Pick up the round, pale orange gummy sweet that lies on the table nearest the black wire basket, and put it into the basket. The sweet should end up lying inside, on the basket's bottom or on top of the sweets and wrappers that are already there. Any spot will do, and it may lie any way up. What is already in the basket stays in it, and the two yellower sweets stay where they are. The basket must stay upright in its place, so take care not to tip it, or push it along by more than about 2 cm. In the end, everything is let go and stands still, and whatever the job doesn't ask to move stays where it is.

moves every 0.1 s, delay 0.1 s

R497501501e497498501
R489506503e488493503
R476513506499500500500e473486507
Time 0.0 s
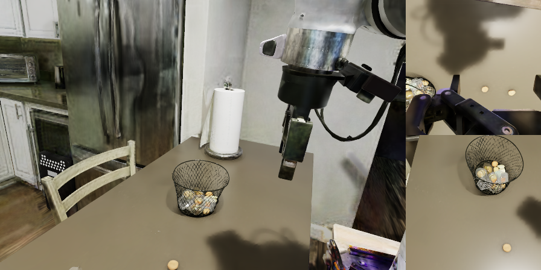C519 R538547351496600508473507404088e660476338

R460523511498500499500e455478513
R447535515e436472518
R436546520497500497500e418470524
R429556523497500497500e403472528
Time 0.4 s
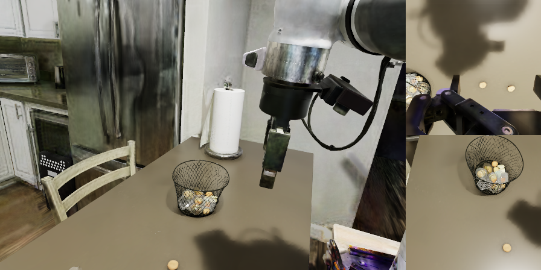C519 R529554352495600506473505404088e651472340

R426565525497500496500e393478531
R427574526497501496500e389487533
R431580525497501496500e389497534
R438582524497501497500e394507533
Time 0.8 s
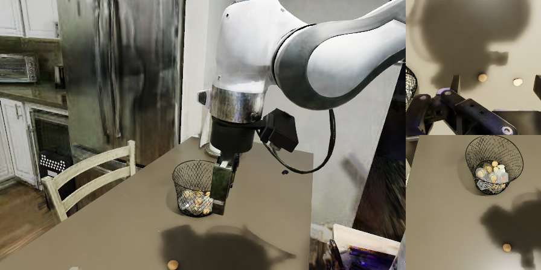C519 R511572357497600503474502404088e626466347

R447580521497501497500e404514530
R456572517498501498500e418519526
R465559512e435519520
R474540509e455515514
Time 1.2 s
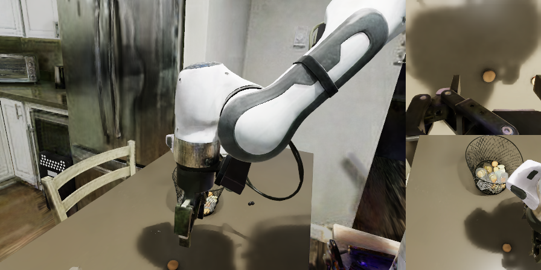C519 R498596362500600500472500404088e601468354

R482520507e474510509
R487506505
R490498504
R492495504
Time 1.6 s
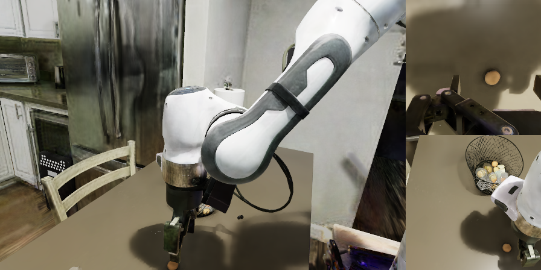C519 R494605363501600499473499404088e591472356

R494496504
R495497504
R497498504
R498499502
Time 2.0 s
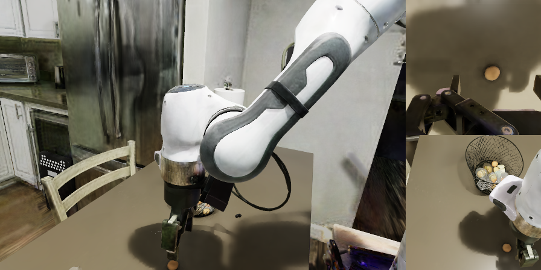C519 R493604364500600500473500404088e591472357

hold
hold
hold
hold
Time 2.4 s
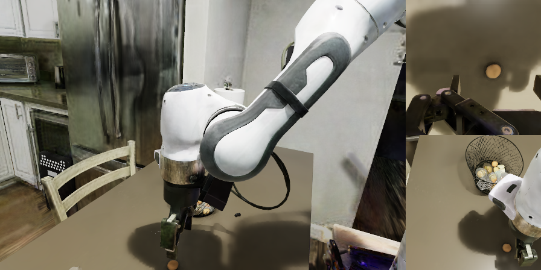C519 R493603364500600500472500404088e591472357

hold
hold
R494507499499500500460
R489514498499500500460
R489522498499500500460
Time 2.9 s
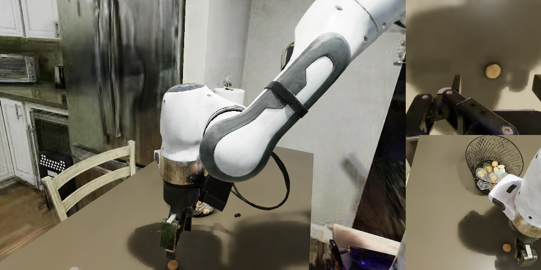C519 R492604364500600500472500404081e590472357

R490525498500500499465
R493523499500500499475
R495519499500500500485
R496515498500500500495
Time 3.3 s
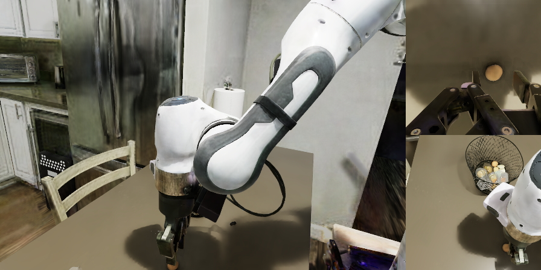C519 R490610364500600500472500404042e585474358

R497511499
R498510499
R498509499
R498507499
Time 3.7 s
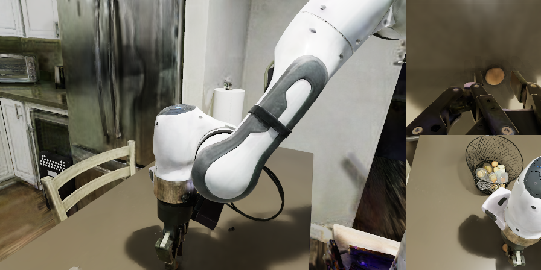C519 R490614364501600500472500404040e582476359

R498506499
R498506500
R499505500
R499505500
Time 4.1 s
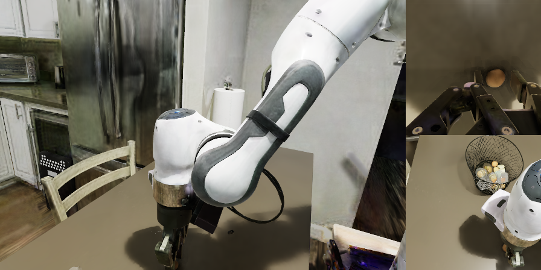C519 R490616363501600499472500404040e581477359

R499503500
R499503500
hold
hold
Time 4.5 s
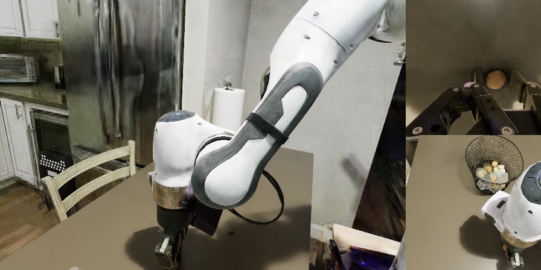C519 R489617363501600499472500404040e581477359

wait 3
R500500500500500500460
R500500500500500500460
R500500500500500500462
R500500500500500500473
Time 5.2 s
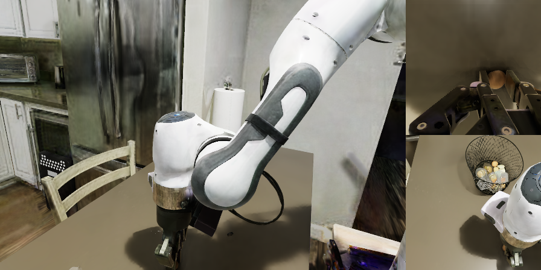C519 R489617363500600500472500404025e580477359

R500500500500500500477
R500500500500500500477
R500500500500500500478
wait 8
R500490500
R500480500
R501462503
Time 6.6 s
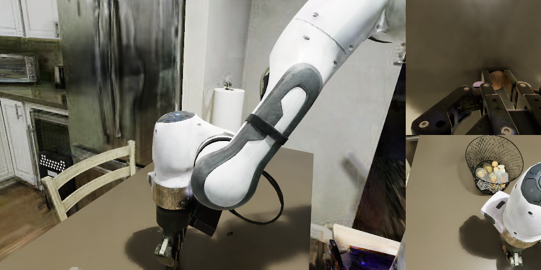C519 R489617364500600500472500404022e581477359

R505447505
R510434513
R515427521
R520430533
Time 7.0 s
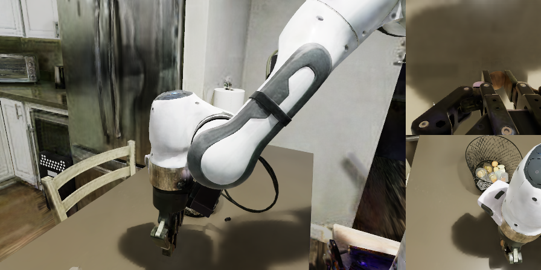C519 R487605366499600501471501404022e586474358

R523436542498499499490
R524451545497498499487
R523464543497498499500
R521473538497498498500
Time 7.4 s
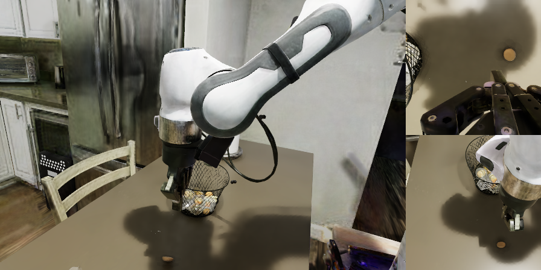C519 R490587379499600502470502405000e597470357

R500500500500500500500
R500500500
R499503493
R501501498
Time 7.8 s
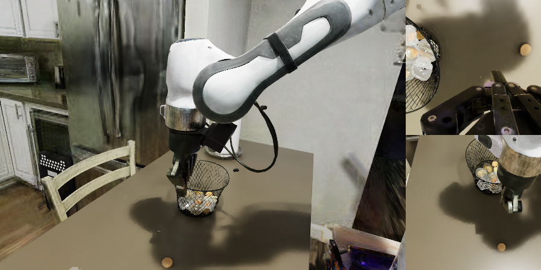C519 R491584385498600503470502405000e599469358

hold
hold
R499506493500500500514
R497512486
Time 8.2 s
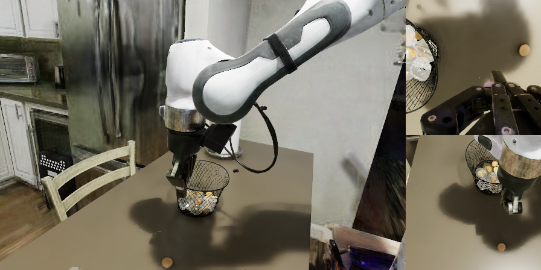C519 R491584384499600503470502405001e598469358

R494521475499500499518
R492529467499500499509
R494527470499500499506
R494529470499500499517
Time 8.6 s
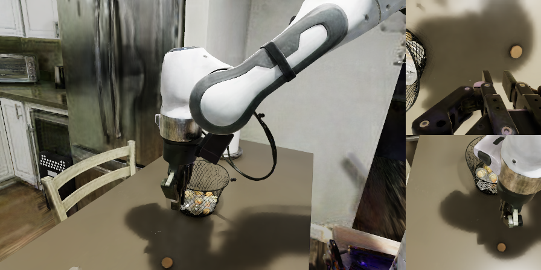C519 R489589378499600502470501405020e595470358

R495528474499500499517
R495526476499500499515
R497519484499500499506
R498517487
